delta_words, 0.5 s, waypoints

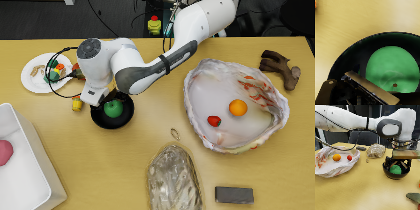R -182 779 400, 0 100 0, 93 0 36, 84. Camera 818, 0 88 47, 100 0 0

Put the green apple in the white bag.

R right 1 up 1 tipaway 0
